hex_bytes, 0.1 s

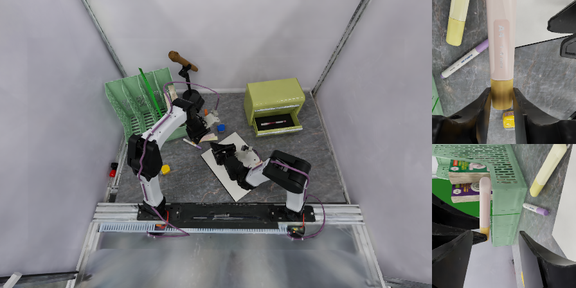R -37 841 458, -34 16 93, 9 99 -14, 54. L -120 821 490, 27 96 4, 39 -7 -92, 23. Camera 948, -3 87 49, 100 3 0

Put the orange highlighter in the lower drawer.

7FB8037FC8048027F85BE7FB8017FC7FF7EF7F3FFF
